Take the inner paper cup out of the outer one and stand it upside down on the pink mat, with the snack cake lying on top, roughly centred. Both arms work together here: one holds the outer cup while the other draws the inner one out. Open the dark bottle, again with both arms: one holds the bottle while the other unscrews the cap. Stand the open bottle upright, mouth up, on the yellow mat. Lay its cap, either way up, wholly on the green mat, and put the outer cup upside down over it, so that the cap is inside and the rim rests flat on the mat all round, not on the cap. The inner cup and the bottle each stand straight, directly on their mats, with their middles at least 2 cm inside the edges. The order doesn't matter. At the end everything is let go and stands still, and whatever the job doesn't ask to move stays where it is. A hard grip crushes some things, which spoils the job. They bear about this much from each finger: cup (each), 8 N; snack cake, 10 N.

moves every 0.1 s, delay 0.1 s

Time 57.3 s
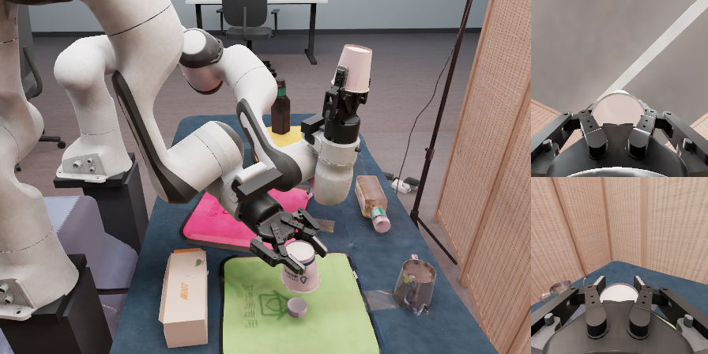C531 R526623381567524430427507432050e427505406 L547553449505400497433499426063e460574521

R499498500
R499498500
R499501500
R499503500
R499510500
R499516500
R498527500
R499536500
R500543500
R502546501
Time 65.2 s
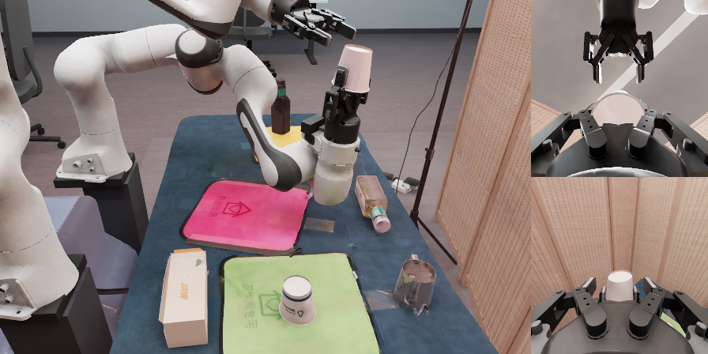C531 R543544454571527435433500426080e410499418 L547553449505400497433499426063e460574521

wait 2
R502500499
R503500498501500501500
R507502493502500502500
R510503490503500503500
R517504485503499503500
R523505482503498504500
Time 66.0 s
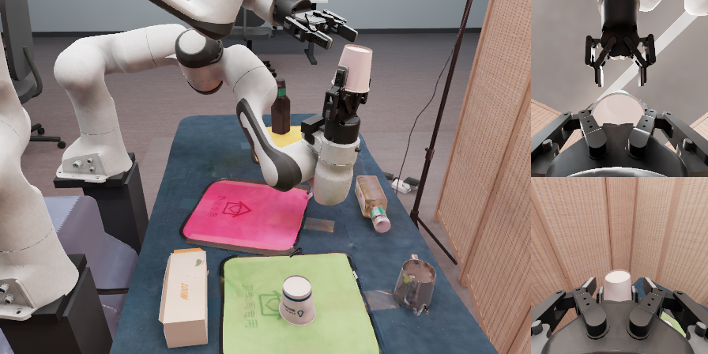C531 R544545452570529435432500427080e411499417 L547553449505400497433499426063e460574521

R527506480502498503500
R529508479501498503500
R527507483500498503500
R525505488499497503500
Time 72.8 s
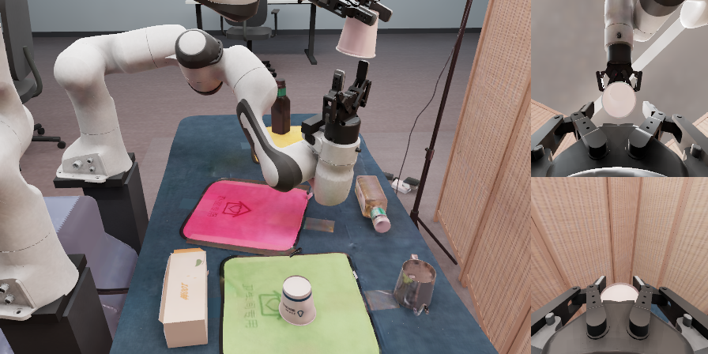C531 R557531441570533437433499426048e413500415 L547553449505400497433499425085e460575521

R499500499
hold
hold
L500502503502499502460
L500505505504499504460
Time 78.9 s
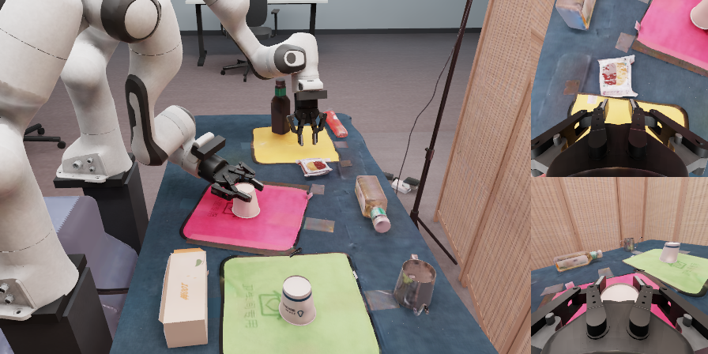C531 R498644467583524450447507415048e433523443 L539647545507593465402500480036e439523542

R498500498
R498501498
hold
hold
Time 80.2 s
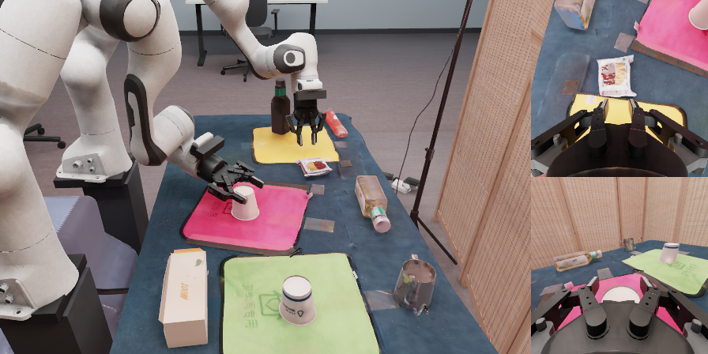C531 R498643466583523450447507415070e432522442 L538647545507593465402500481036e439522542

R501501500
R501500500
R501500500
R501500501
R501500500
R501498500
R501495500
R500487501
R500479501
R502471502501499503500
R503467503502499506500
R507471506505498512500
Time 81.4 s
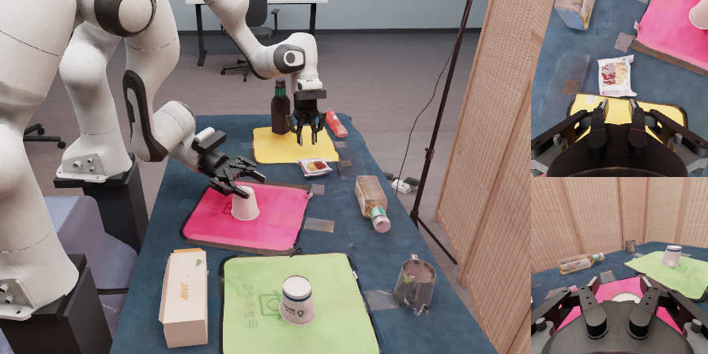C531 R499639468584524451449507414070e431520440 L538647545507593465402500481036e439522542

R510476508508497517500
R517487514510492525500
R523496519511489530500
R528503522510483533500
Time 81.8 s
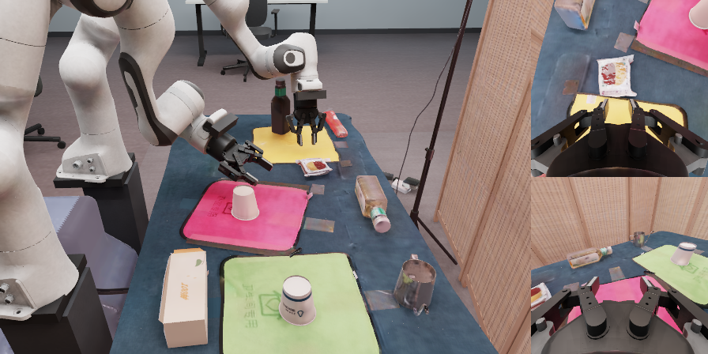C531 R505634474581544461454505411070e426512432 L538647545507593465402500481036e439522542

R532508526509478533500
R535512531507473533466
R537515534505469532466
R537518535502465528468
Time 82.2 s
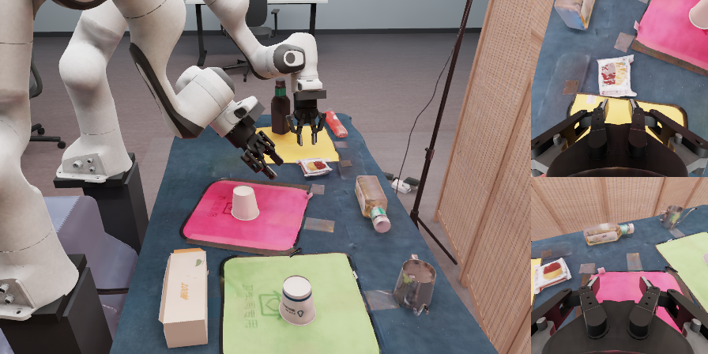C531 R514634481567573485478500402060e427508421 L538647545507593465402500481036e439522542

R535522535500465524483
R525524529500474517500
R521525530499474515500
R515522528499478511500
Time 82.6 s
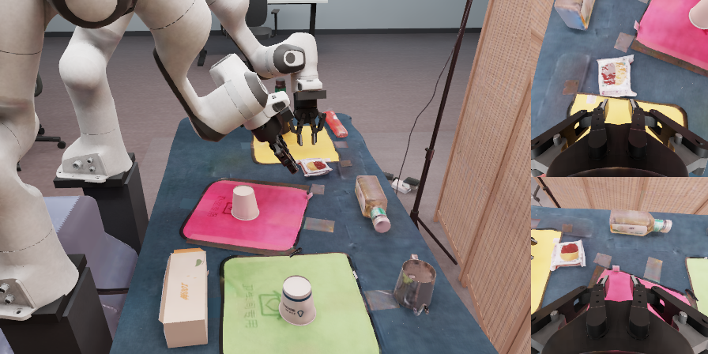C531 R524636488550587506516497401036e437514415 L538647545507593465402500481036e439522542

R516518529499473512500
R516515525499476510500
R520515525498471511500
R519514521499475509500
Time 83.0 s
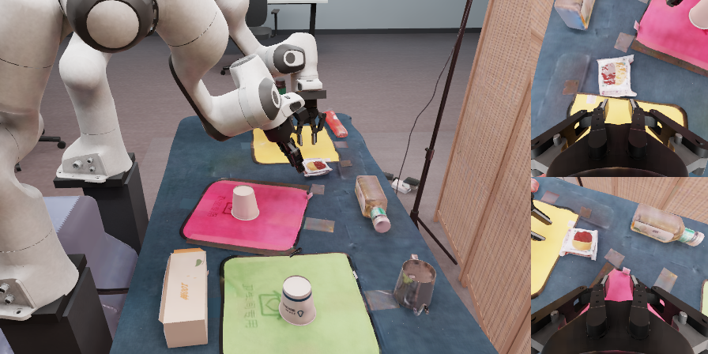C531 R527638493541590513540495408036e443519412 L538647545507593465402500481036e439522542

R521517523498470510500
R517516520498475510500
R519517524497469510500
R515515521499475509500
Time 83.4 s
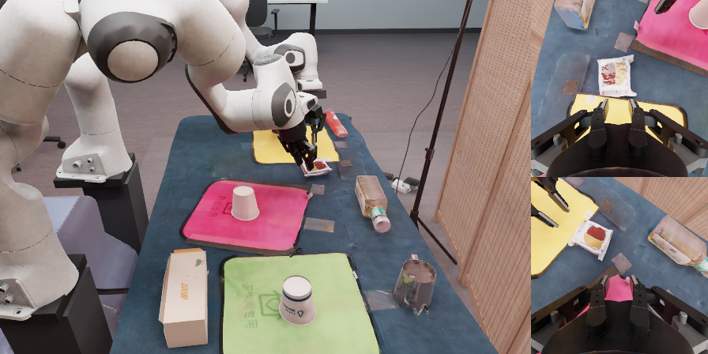C531 R533640497530593519566494425036e451527407 L538647545507593465402500481036e439522542

R517515524498468510500
R513514520499475509500
R516514522498467509500
R519515525498460509500
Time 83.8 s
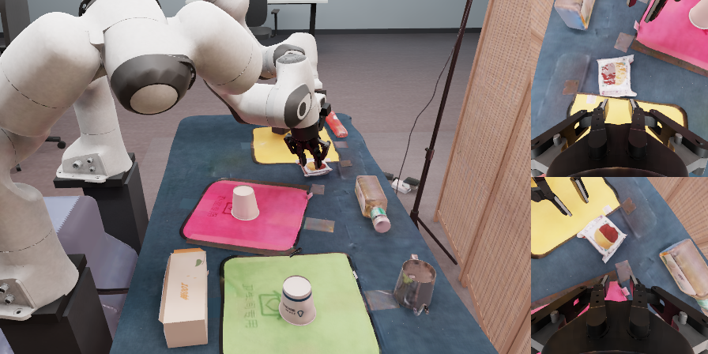C531 R538642502518596522589494454036e458538406 L538647545507593465402500481036e439522542

R521516527498451508500
R523517530499447508500
R521519529500451508500
R517519528500457508500
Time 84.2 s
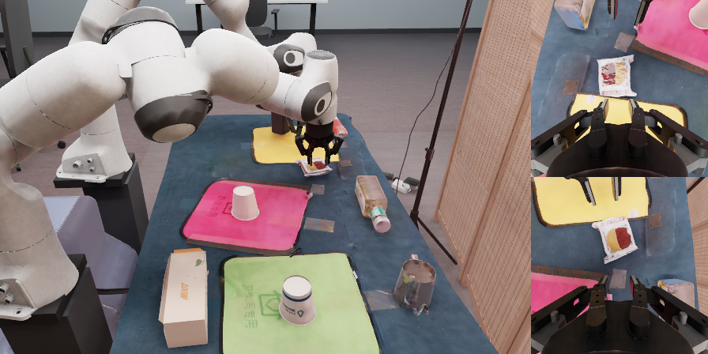C531 R545643507504598521600495507036e462551410 L538647545507593465402500481036e439522542

R511518523501470507500
R506515518501480507500
R501512512502490506500
R498509507502495506500
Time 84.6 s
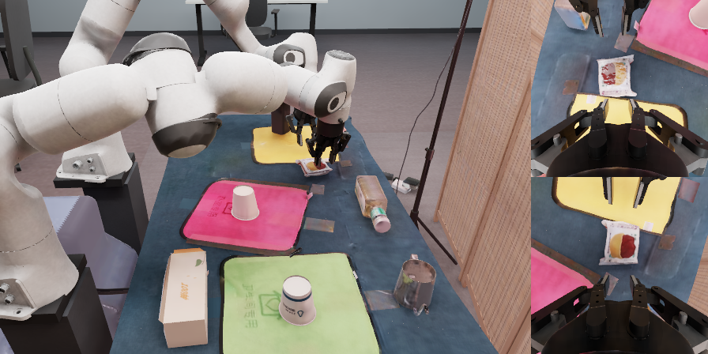C531 R549646512497598519594496535036e464561419 L538647545507593465402500481036e439522542

R496507504503499506500
R495506503502500507500
R494506503502500507500
R493506504502500507500
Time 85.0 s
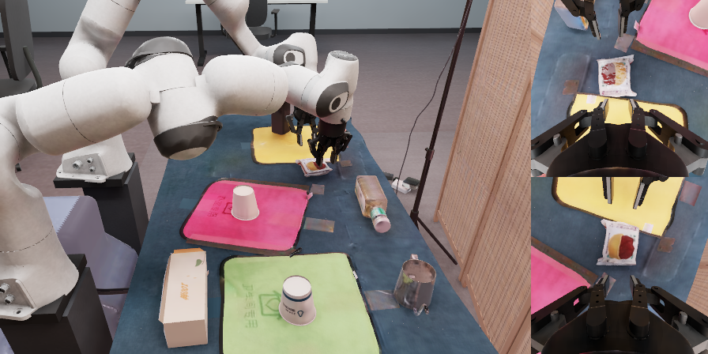C531 R549646512496598519593497536036e464563421 L538647545507593465402500481036e439522542

R495507504502500505500
R497506504502501503500
R498504502
hold
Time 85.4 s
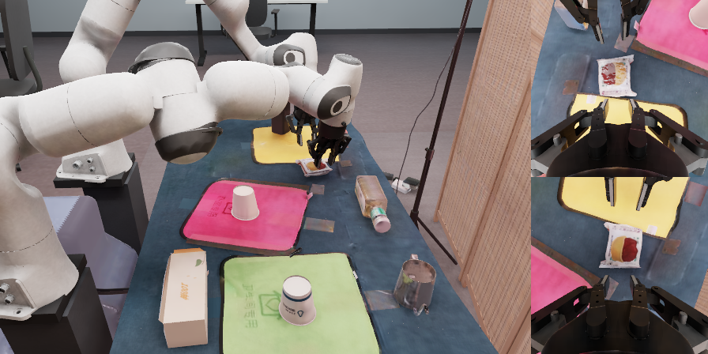C531 R548648513492597521593500536036e464565422 L538647545507593465402500481036e439522542

R500497500
R500496500
R500496499
R500498499
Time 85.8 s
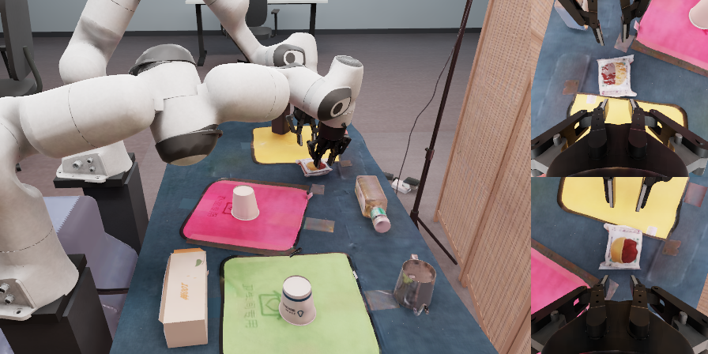C531 R548648513491597522594501535036e464566422 L538647545507593465402500481036e439522542

R500499498
R500499498
R500499498
R500499498
R500499498
R500501498 L501502500
R499503499 L501504500
R499510500 L502510500
R499515501 L502515500
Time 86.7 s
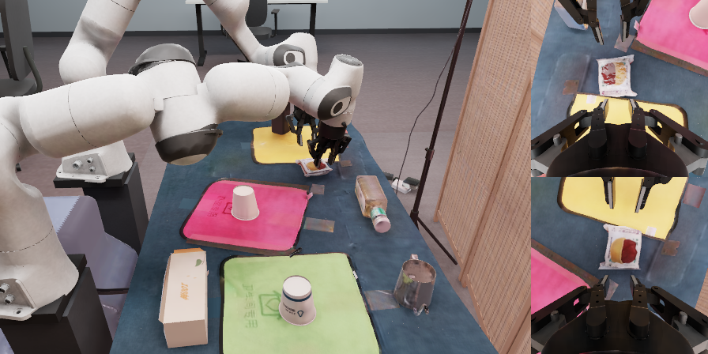C531 R548647513491597522594500535036e464566422 L538647545507593465402500481036e439523542

R499522502 L503521500
R500527504 L503525500
R501530506 L504525499
R503531507 L505524499
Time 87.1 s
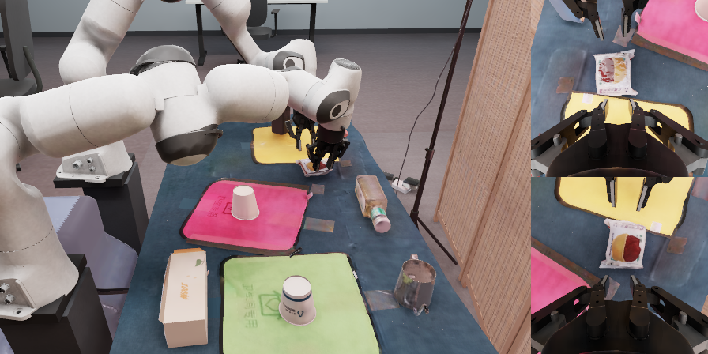C531 R547651512491598519593502536036e464567423 L538653545506594466402500481036e441525543

R504526507 L507518499
R505521506 L508512499
R506515506 L509507499
R506511505 L509504499
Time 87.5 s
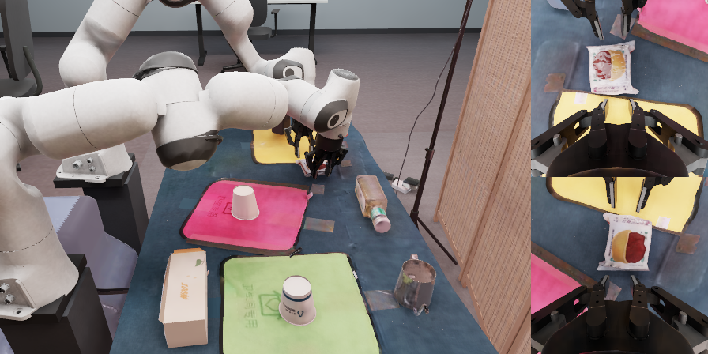C531 R547658513490598519593502536036e464570424 L537659545506594466402499481036e443528543

R506509505 L509502499
R506509505 L509501498
R506509505 L508501498
R505509506 L508501498
R505509506 L508501499
R505509506 L508501499
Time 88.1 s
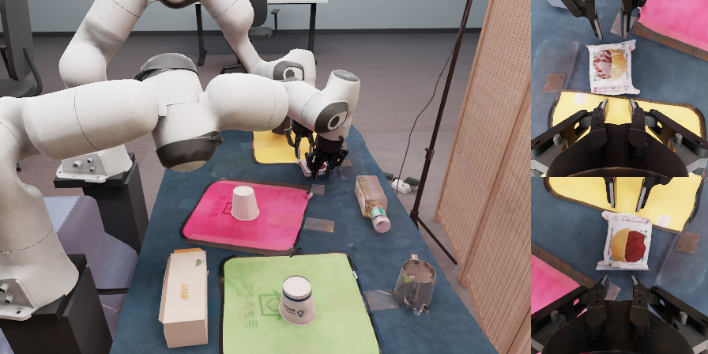C531 R547658513491598519593502536036e464571424 L537659545506594466402499481036e443528543

R504508505 L507501499
R503506503 L505501499
R502503501 L502501499
hold
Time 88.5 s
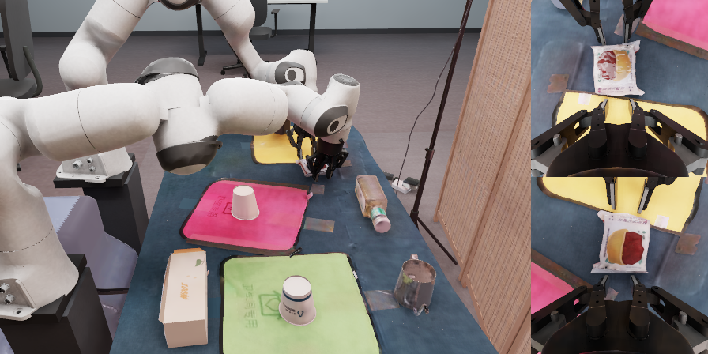C531 R548661514491597521594501535036e463573426 L539660545507593465402500480036e444529544

R501498500
R500497500 L499498499
R499498500 L499498499
R498498500 L499498499
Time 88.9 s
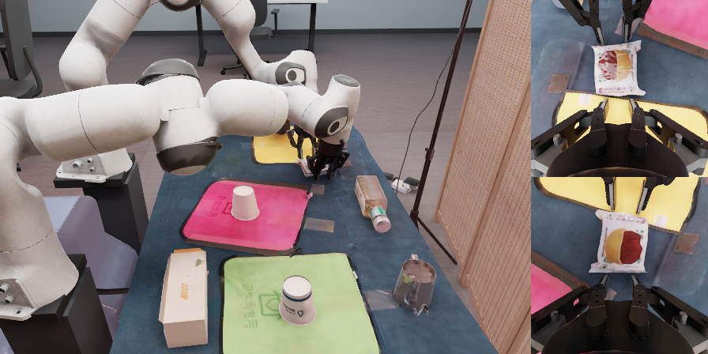C531 R548661514492597521594500535036e463573426 L539660545507593465402500480036e444530544

R498498499 L498498499
R499498499 L498499500
R499498499 L498499500
R499498499
R499498499
R498498500 L499499499
R498498502 L500499498
R497499505 L500499495
R496499507 L500499493
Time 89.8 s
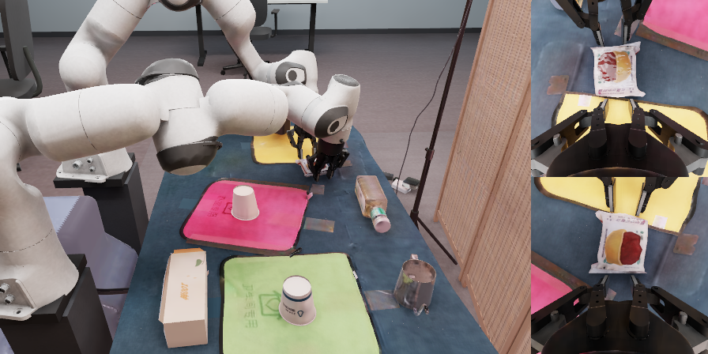C531 R548660515492597521593500535036e463573426 L539660544507593465402500481036e444530543

R495499509 L501499491
R496499509 L501500491
R497500508 L501500492
R497500508 L501500492
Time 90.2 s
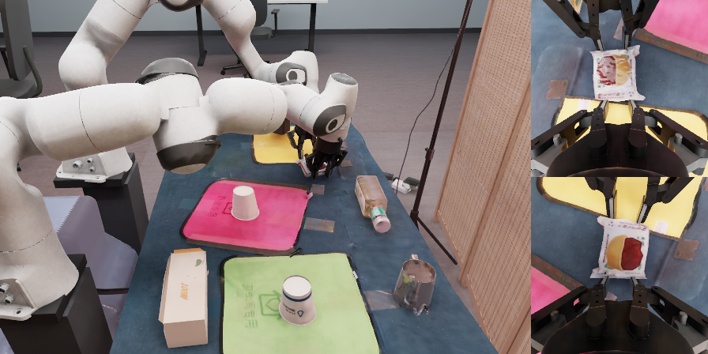C531 R547660516492597521593500536036e463573427 L540660542507593464402500482036e444530543

R497500507 L501500492
R498500507 L501500493
R498500506 L501500493
R498501506 L501500493
R497500507 L500499493
R497499507 L500498494
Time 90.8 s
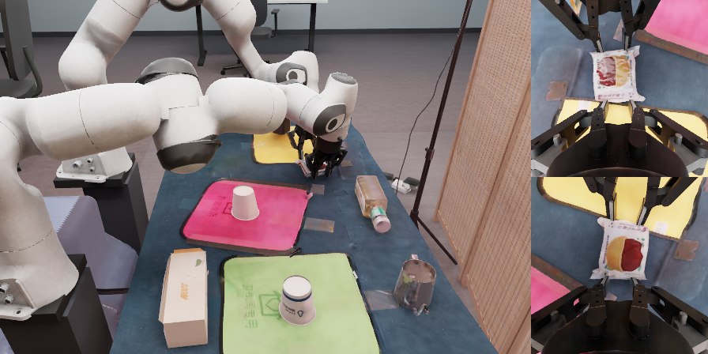C531 R547660516492597521593500536036e463573427 L540660542507593465402500482036e444530542

R495495508 L498494495
R494491508 L497490495
R493484508 L496483496
R492477508 L494476496
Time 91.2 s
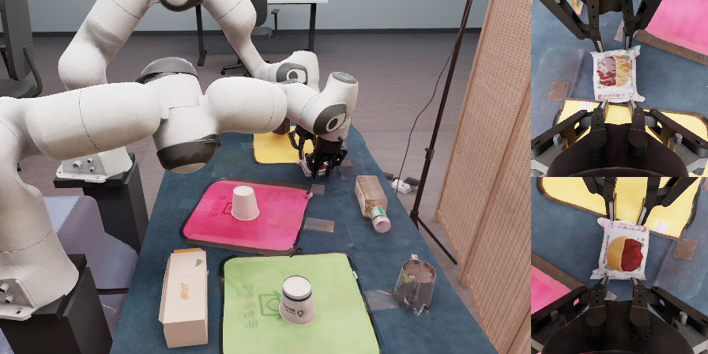C531 R548659516492598521593500536036e463572427 L540659541507594465402500481036e444529542

R490469508 L493467495
R488462508 L491460495
R487458508501501503500 L490456495
R486457508501502503500 L489454495
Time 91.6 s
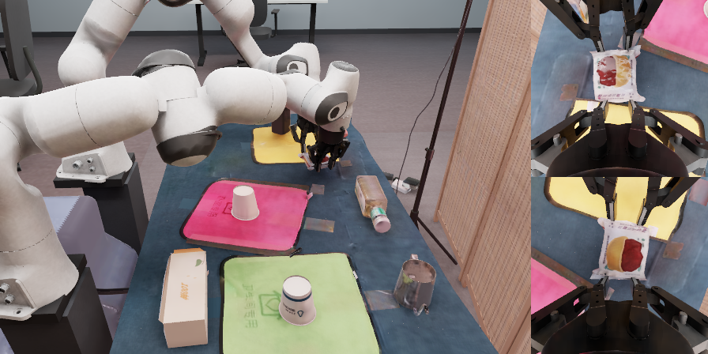C531 R549651516494598520593498537036e463568427 L542652541508593465402502481036e442526541

R485458508502502503500 L489455495
R485460508502502504500 L489456496
R486468508502502504500 L490464496
R487476509502502504500 L491472496
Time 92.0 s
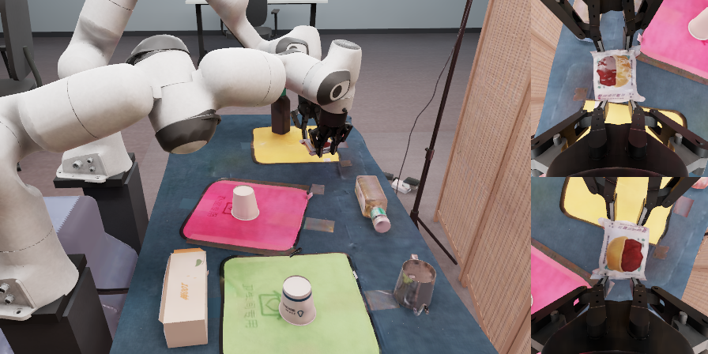C531 R550637515495598519593498537036e462562427 L542638541509593464402502480036e437520539

R490488510502502504500 L494484497
R492497511503502504500 L496493498
R494503512503502504500 L498499499
R496506513503502504500 L499501500
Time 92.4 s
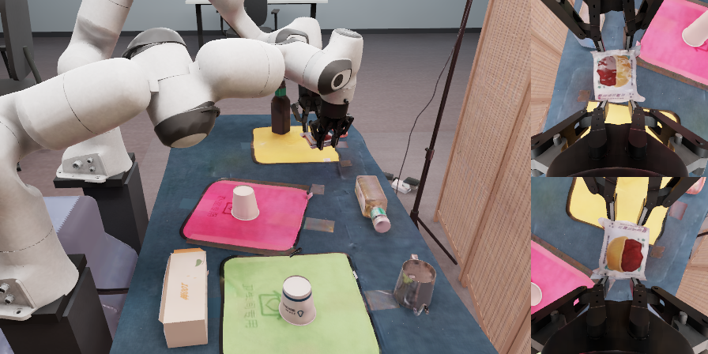C531 R550633515494598518593498537036e461560427 L542634540509593464402502480036e436518539

R497506513504502504500 L500501500
R497507514504502504500 L501502501
R497507514504502503500
R497506514504501503500
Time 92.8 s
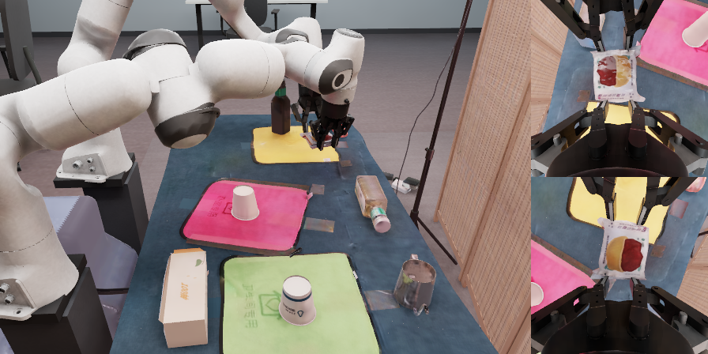C531 R550634515493598518593500537036e461560427 L542634540509593464402502480036e436518539

R497506514504501502500
R497506514504501502500
R496506513504501502500
R497505513503501502500
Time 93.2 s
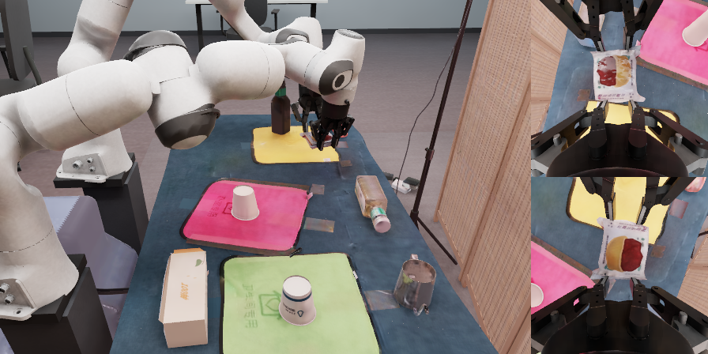C531 R550634515493598518593500536036e461561428 L542634541508593465402501480036e436518539

R497504512503501502500
R497503512503500502500
R497503512503500501500
R496503511503500501500 L500500498
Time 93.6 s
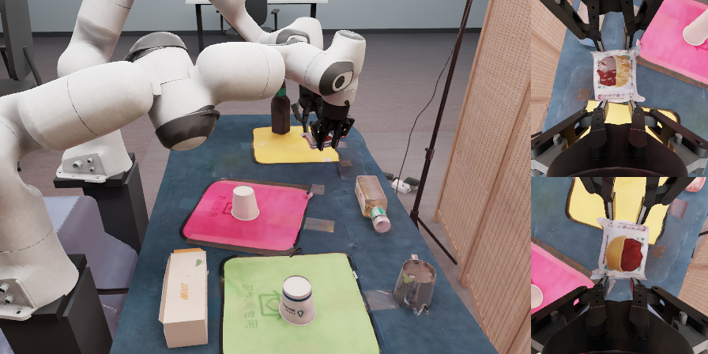C531 R550634515493598518593500536036e461562428 L542635541508593465402501480036e436519539

R496503511503500501500 L500500498
R496503511503500501500 L500500498
R496503511503500501500 L500500498
R496503511503500501500 L500500498
R496502511503500501500 L500500498
R496503511503500501500 L500500498
R496503511503500501500 L500500498
R495502510503500501500 L499500497
R493501508503500501500 L497499495
R490499505503500501500 L494497492
R486497501503500501500 L490495488
R480494495503500501500 L484492482
R474491491503500502500 L478490478
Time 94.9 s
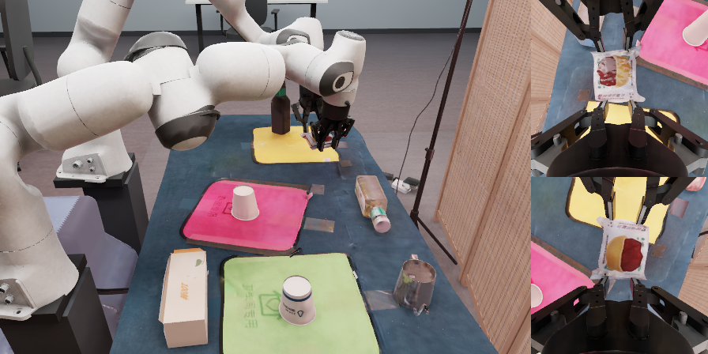C531 R550635514493598518593500536036e462560426 L542635539508593465402501480036e435518538

R466488485503501502500 L470487472
R460486481503502502500 L464485468
R455486477502502501500 L459485464
R451487473 L455487461
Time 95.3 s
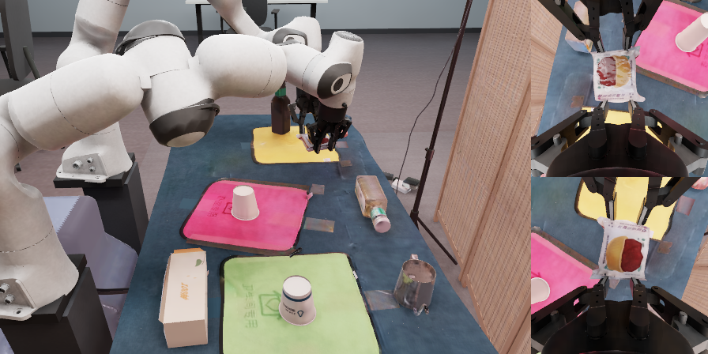C531 R546633508492598519593501537036e462553417 L538633534506594465402499481036e433515536

R448490471 L452490459
R447493470 L451492458
R447495469502502500500 L451494457
R447496469502503500500 L452495457
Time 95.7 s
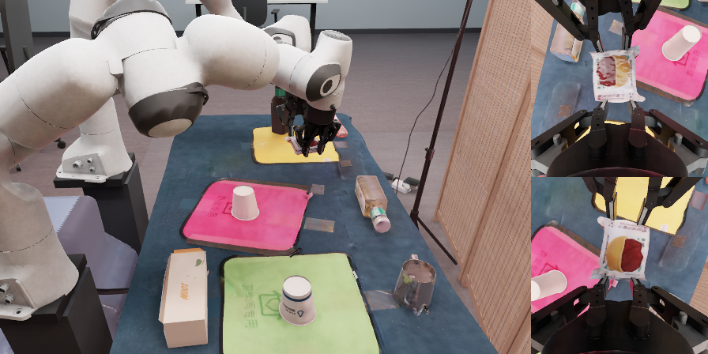C531 R536631498491598519593501538036e460542403 L528631524505594466402499481036e426509532

R447497470502503500500 L452496457
R448497470502503500500 L452496458
R447497470502503500500 L451496457
R446496469502503500500 L451495457
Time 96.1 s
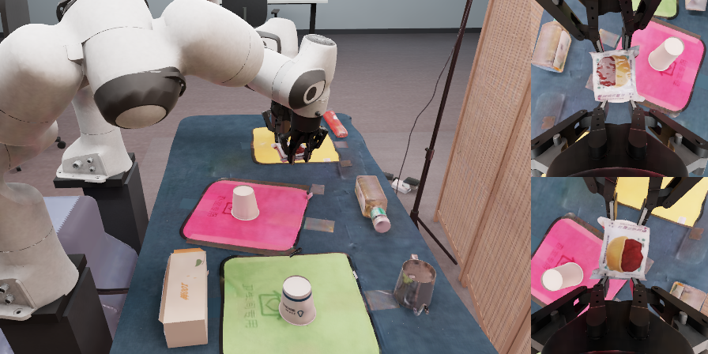C531 R524631486491598519592501538036e453532389 L516631511505594466402499481036e417504528

R446496469502503500500 L451495457
R447496470502503500500 L452495458
R448497472502503500500 L453496460
R450498473 L454496461
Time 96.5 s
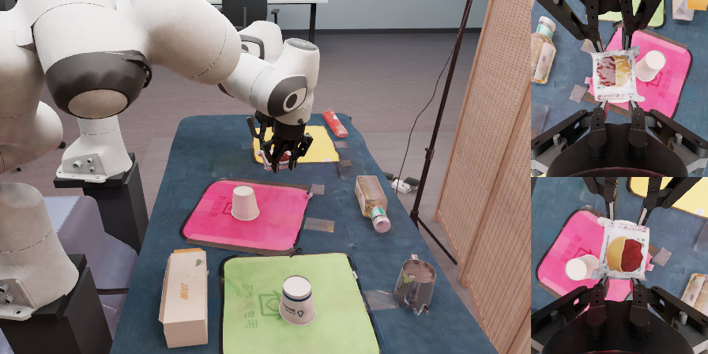C531 R515630475491598519593501537036e446526381 L507631501505594465402499482036e411501525

R453500476 L457498464
R455501479 L460500466
R459504483 L464502470
R463506487 L467504474
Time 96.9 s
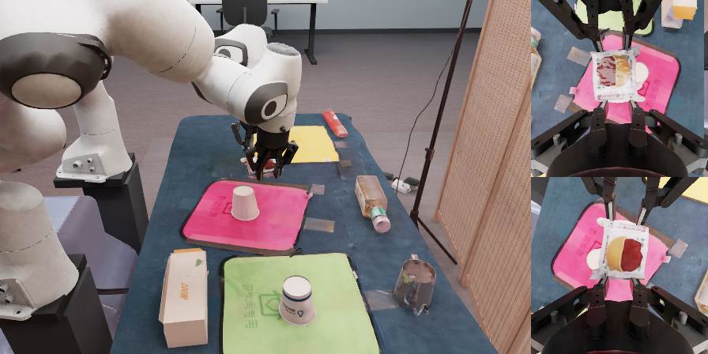C531 R504631464491598519593501536036e437520373 L496631490505593465402499481036e405498522

R468509492 L472506479
R472510495 L476508482
R477511500 L481508487
R480510503 L485508489
